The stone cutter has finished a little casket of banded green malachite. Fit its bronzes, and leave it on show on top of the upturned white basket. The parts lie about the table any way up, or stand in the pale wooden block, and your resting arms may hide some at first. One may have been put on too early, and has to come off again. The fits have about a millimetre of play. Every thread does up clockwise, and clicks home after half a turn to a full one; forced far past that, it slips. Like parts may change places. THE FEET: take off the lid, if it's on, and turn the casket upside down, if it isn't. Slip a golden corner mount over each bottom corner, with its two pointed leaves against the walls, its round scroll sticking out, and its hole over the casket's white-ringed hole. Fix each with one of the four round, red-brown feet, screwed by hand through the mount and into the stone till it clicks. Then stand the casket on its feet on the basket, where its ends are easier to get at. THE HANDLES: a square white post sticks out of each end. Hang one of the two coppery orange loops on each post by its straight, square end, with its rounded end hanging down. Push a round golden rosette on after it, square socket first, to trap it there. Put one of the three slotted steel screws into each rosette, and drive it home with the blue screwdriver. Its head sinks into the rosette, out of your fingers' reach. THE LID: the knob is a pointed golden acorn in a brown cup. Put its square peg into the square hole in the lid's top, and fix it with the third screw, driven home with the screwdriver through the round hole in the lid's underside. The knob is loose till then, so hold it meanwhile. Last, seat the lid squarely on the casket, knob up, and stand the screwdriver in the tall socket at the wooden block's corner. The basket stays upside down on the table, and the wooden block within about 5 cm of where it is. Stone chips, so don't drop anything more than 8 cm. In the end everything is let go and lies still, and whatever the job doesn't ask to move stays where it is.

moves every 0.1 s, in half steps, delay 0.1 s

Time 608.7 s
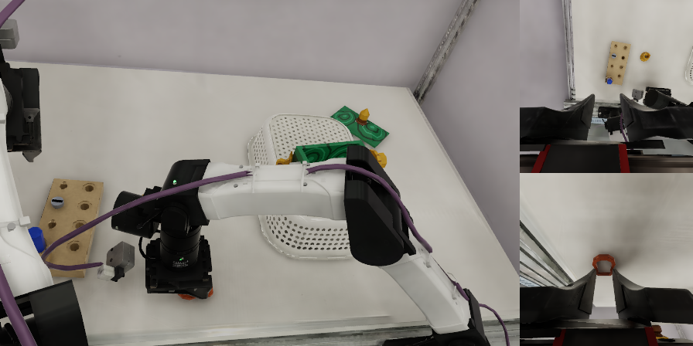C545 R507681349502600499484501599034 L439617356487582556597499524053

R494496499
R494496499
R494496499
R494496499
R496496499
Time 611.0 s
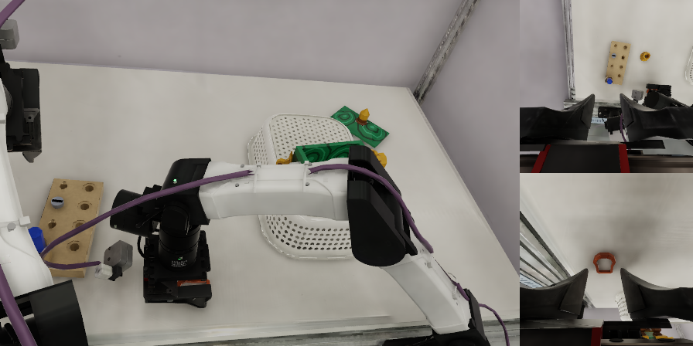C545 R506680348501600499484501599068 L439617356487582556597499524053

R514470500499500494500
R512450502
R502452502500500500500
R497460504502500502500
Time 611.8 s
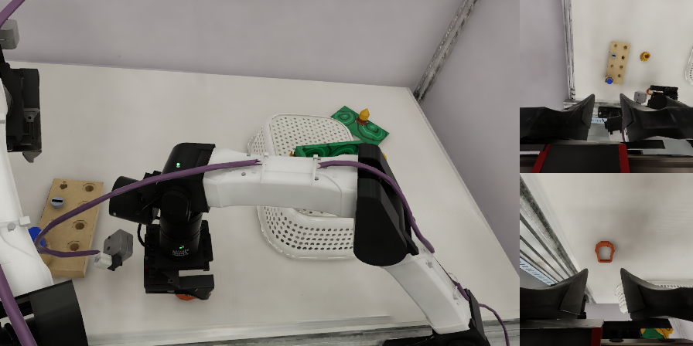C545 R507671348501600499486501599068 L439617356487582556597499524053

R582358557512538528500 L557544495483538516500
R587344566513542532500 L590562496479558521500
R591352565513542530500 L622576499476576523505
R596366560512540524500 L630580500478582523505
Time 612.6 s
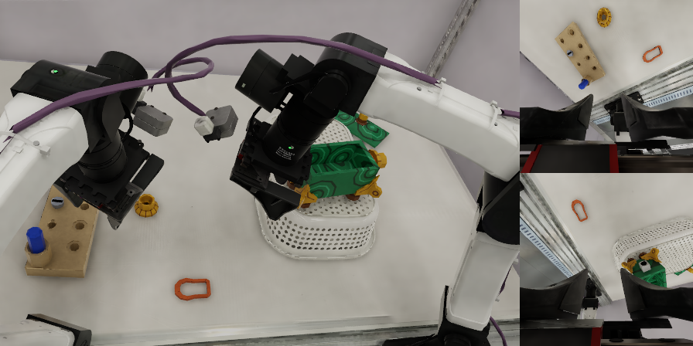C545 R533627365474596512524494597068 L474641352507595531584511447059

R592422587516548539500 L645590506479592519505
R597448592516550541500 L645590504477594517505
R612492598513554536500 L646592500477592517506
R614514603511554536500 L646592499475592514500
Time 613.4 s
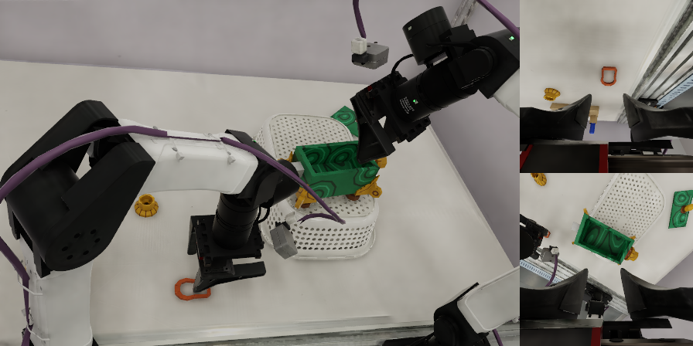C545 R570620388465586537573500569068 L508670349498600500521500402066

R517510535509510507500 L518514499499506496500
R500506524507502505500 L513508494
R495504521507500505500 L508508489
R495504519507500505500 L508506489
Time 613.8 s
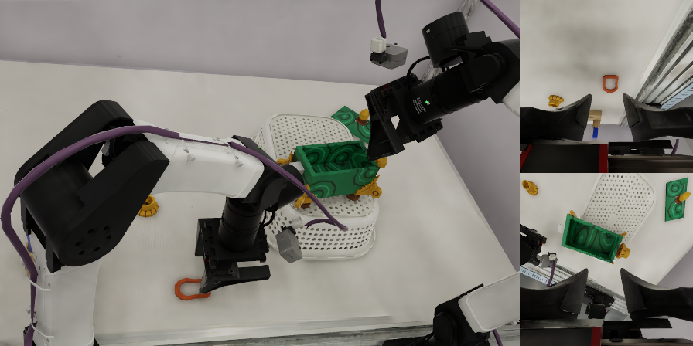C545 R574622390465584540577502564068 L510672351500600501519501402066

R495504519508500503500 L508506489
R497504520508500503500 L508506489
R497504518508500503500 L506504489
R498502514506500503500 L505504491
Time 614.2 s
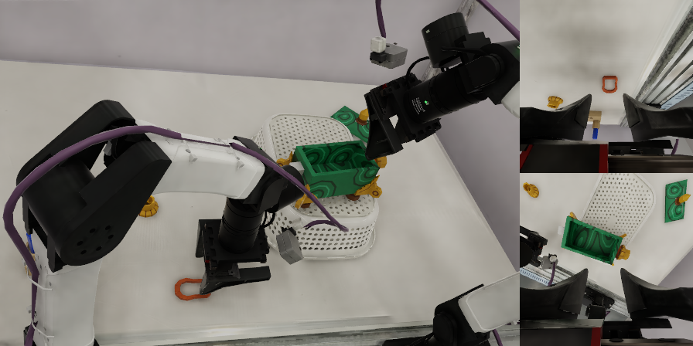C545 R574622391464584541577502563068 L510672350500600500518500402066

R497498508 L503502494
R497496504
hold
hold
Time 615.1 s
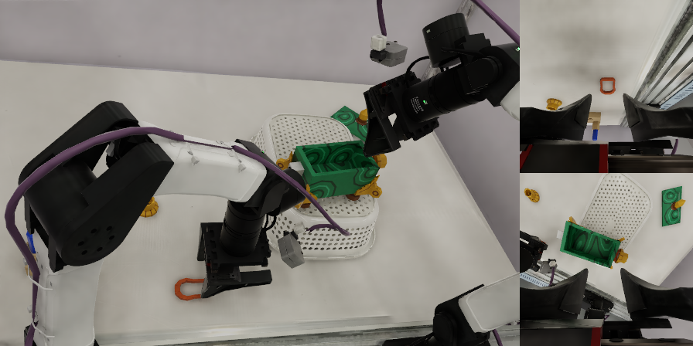C545 R573622393463582543577501563068 L511674349501600499516499401066

L507536509503502492500
L507532509503500494500
L505530507
L501522504500498498500
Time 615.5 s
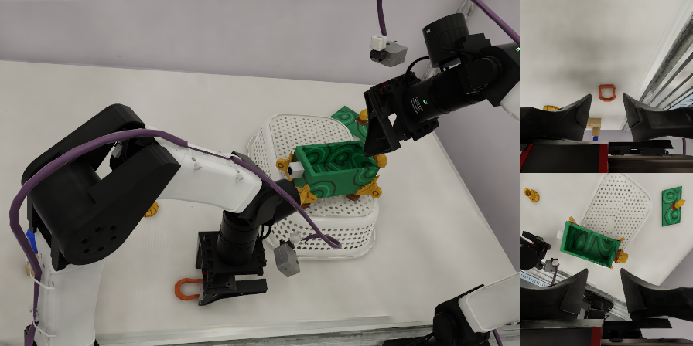C545 R573622393463582543577501563068 L511680349502600499515499401066

L497514504500498500500
L499506506
L499502506
L499500504
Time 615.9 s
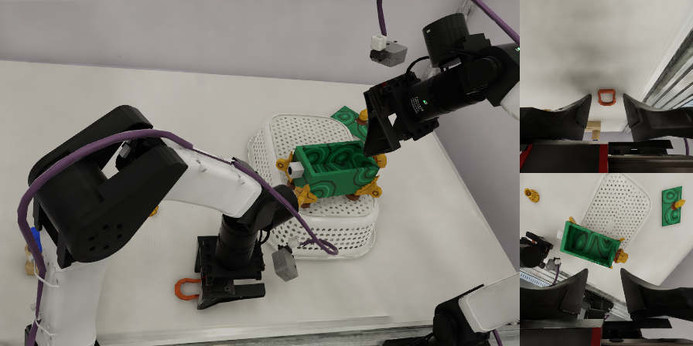C545 R573622393463582543577501563068 L511681349502600499515499401066

L499500504
L499500504
L497500504
L497500504
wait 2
L500500502500500500460
L500500502500500500460
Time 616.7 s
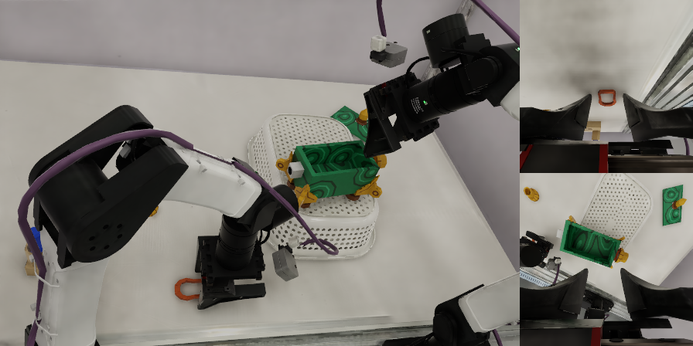C545 R574622393463582543577501563068 L511681349502600499515499401056

L500500502500500500460
L500500500500500500467
L500500500500500500468
L500500500500500500468
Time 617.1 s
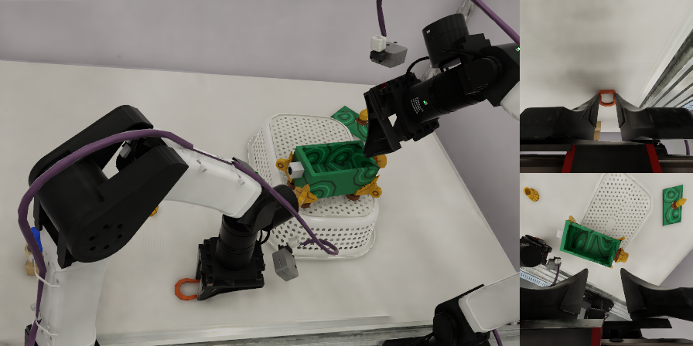C545 R574622393463582543577501563068 L511681349502600499515499401034

L497486495498500502490
L491472491495500503490
L510446502498502488490
L532420515503502470490
L563388548515502431490
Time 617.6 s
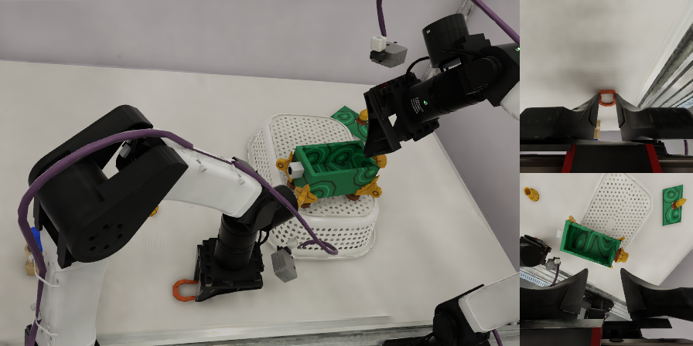C545 R574622393463582543577501563068 L511680348503600497515497401034

L585366576526500401490
L587354589532498384490
L589356593538500376490
L582358586537502378490
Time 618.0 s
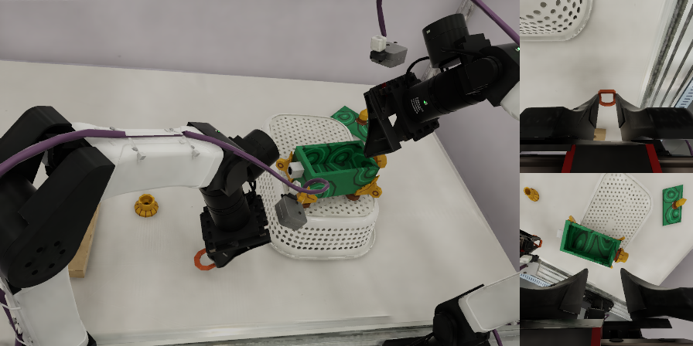C545 R574622393463582543577501563068 L518664358542591509520501402034

L580350585540504377490
L575330589546504376490
L569310588550502372490
L557314576550502376490
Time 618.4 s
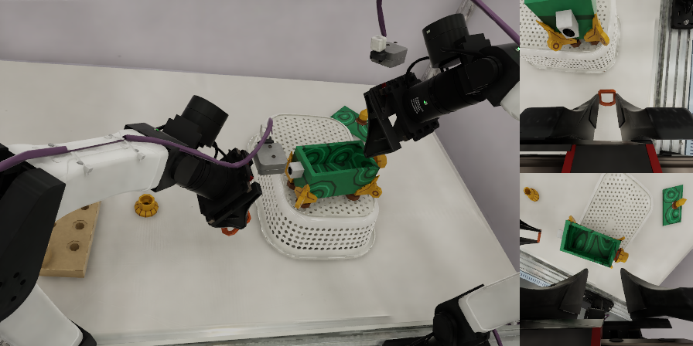C545 R574622393463582543577501563068 L525649373583550525528503404034

L545320564549500382490
L544368555537498405490
L546416554524496425490
L546456540512498451490
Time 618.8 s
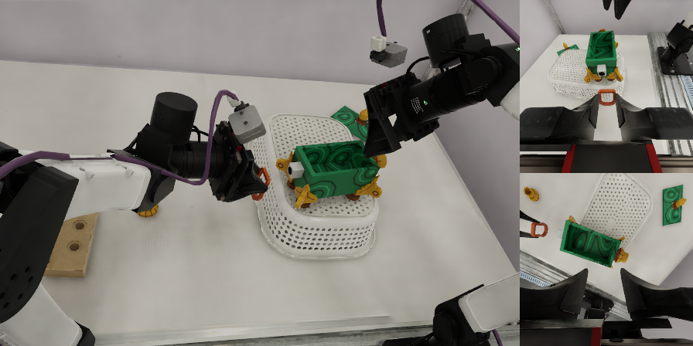C545 R574622393463582543577501563068 L531638381594512532532502405034

L545478523504500472490
L531460509509502483490
L524448504514502486490
L515452504512500488490
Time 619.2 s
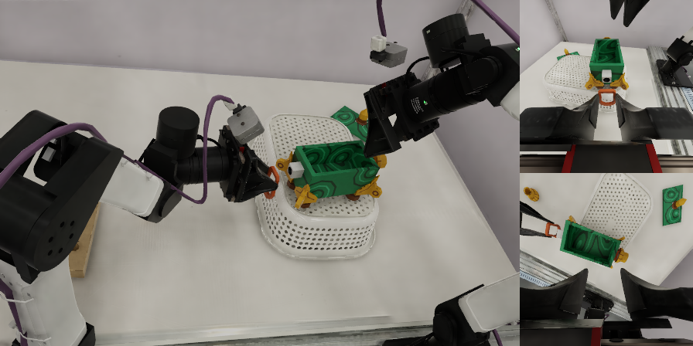C545 R574622393463582543577501563068 L534640384594506532533497406034

L513458506510500489490
L511460506509500491490
L511462506509500491490
L511464506509500491490
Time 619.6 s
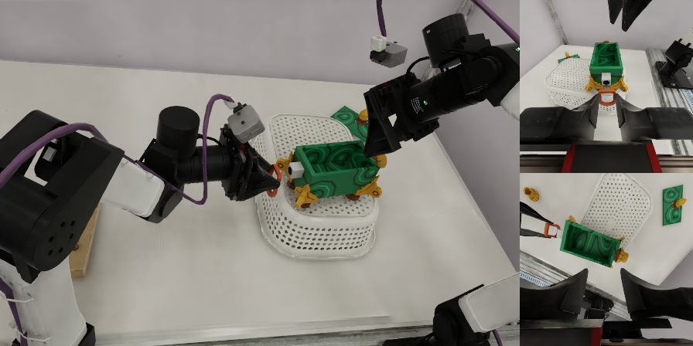C545 R574622393463582543577501563068 L535639384595504532532498405034

L509470505507500493490
L505480505505498497490
L500492502
hold
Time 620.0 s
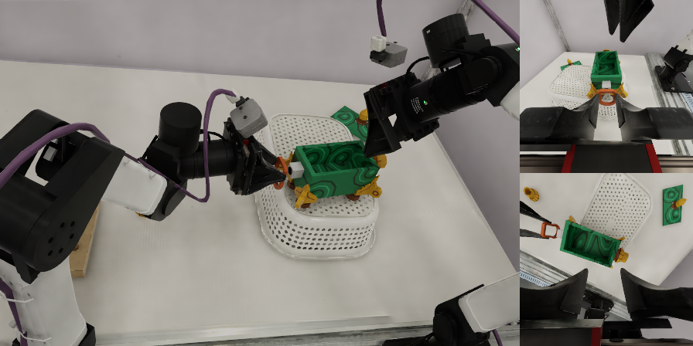C545 R574622393463582543577501563068 L536635385595499532532501405034

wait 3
L502502500
L506502503
L515502508
L522502512
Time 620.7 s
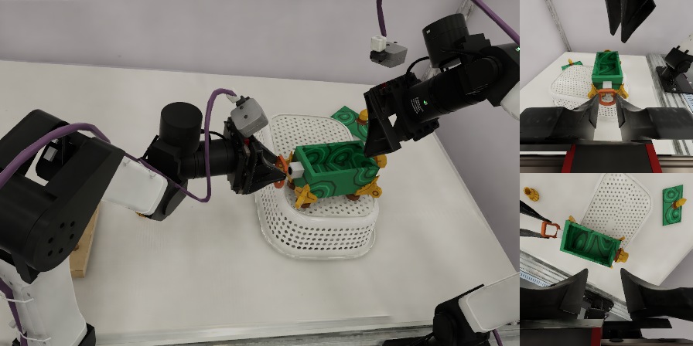C545 R574622393463582543577501563068 L536634385594499533533501406034

L528506515
L528518515
L524526514493500503490
L522526512494500501490
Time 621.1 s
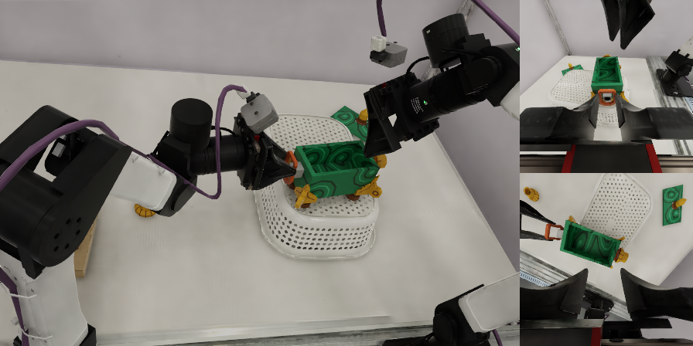C545 R574622393463582543577501563068 L541633386595498532532502405034

L517522511
L513516506
L507508505
L505502505
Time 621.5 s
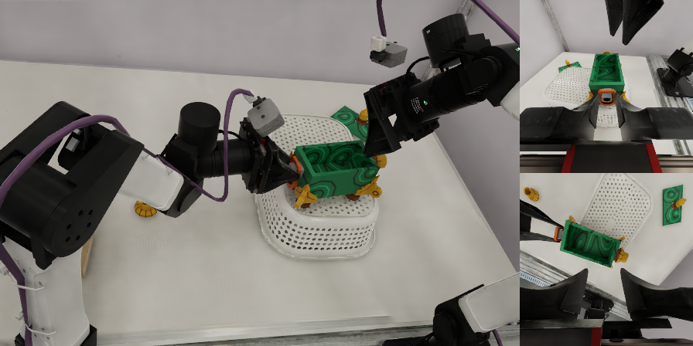C545 R574622393463582543577501563068 L542636387595500532532499405034

L505502507
L503502505
L503502505
L504504503
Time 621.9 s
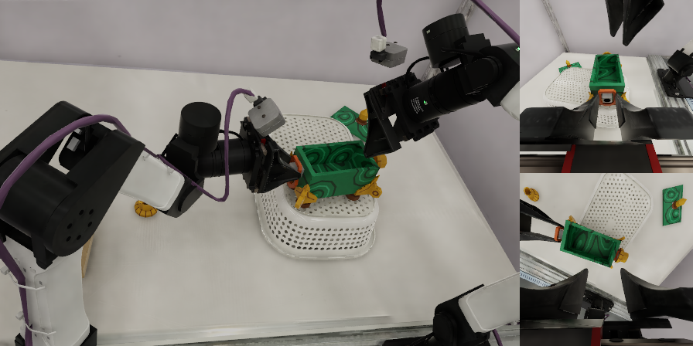C545 R574622393463582543577501563068 L543636387595500532532500405034

L502502502
hold
hold
hold
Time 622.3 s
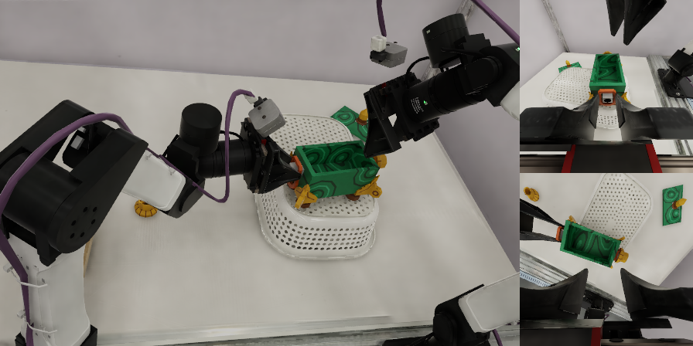C545 R574622393463582543577501563068 L543636388595499532532500405034

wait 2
L500504500502500502490
L500506500
L502510500
L502514500
L502514500502500502534
L500510500502500502534
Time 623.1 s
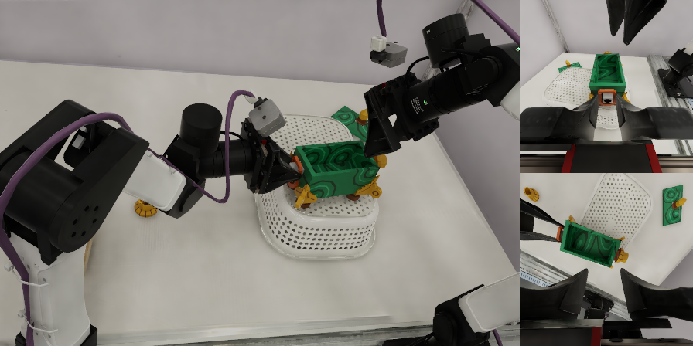C545 R574622393463582543577501563068 L543637388595499532532500405034

L500506500502500502532
L498504498
L498506498
L498506498
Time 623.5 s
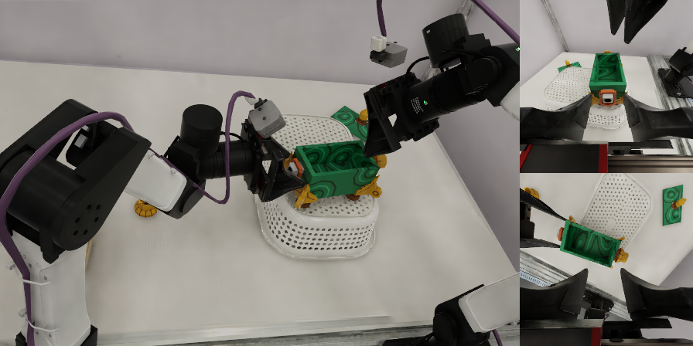C545 R574622393463582543577501563068 L543637388595500532532500405066

L498506498
L493504493
L486504488502504502500
L467506481
L449506474
L446516471495502505500
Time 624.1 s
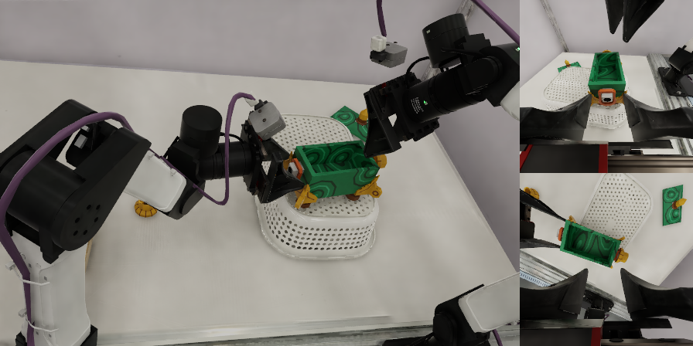C545 R574622393463582543577501563068 L542638387595500531531500405066

L447516478495500507500
L447548474484502526500
L440588466469506546500
L404608455454508572500
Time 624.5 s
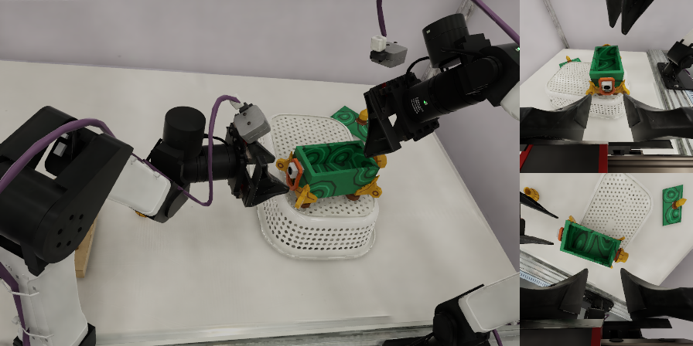C545 R574622393463582543577501563068 L536640385595505532532501405066

L373608444447510593500
L349580454451508604500
L331566455452508616500
L311562464450504628500
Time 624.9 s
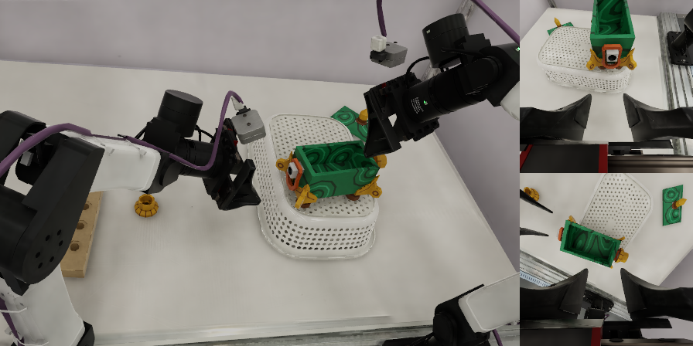C545 R574622393463582543577501563068 L525649385588537529532498405066

L294558472446502635500
L283564474441500643500
L278576471436498648500
L289580467435498642495
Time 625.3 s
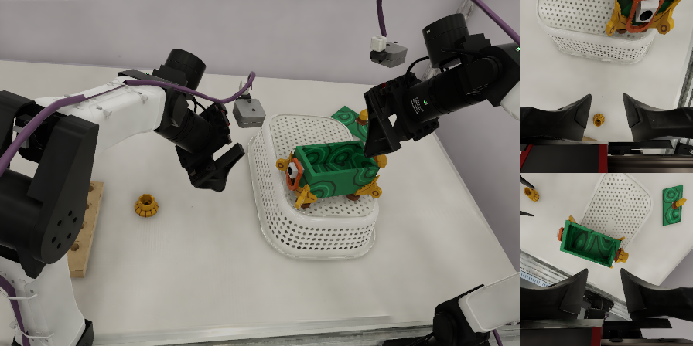C545 R574622393463582543577501563068 L508651391561574527535505407066

L307570464439498628495
L354568463451498594500
L397562472464498565500
L438552470474498536500
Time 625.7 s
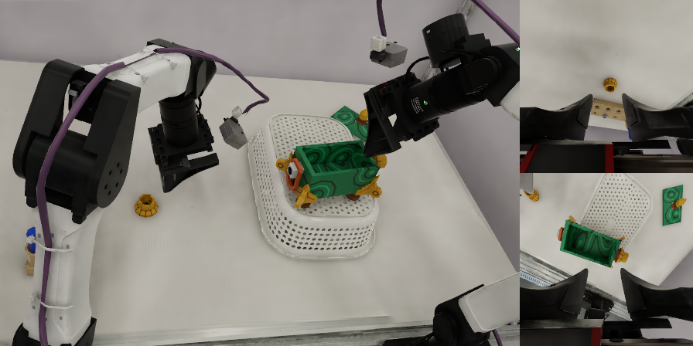C545 R574622393463582543577501563068 L485664393508599508534505406062

L464542470481498517500
L478524470485498508500
L482516471485498504500
L484514471485498504500
